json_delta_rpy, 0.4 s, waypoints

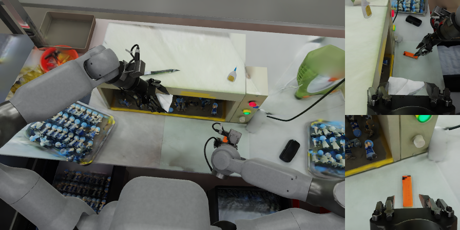R 392 -263 56, 48 -16 -86, -32 -95 0, 50. L 449 -1 288, 1 -63 -78, -100 -1 0, 72. Camera 51 -46 1124, 39 2 -92, 9 -100 1

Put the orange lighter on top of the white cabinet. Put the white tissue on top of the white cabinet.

{"right": {"position": {"x": 24.6, "y": -13.5, "z": -43.2}, "rotation": {"roll": 0.1, "pitch": -0.2, "yaw": -1.7}, "grip": 0.57}, "left": {"position": {"x": 0.4, "y": 0.8, "z": -1.4}, "rotation": {"roll": 0.3, "pitch": 0.2, "yaw": 0.1}, "grip": 0.68}}
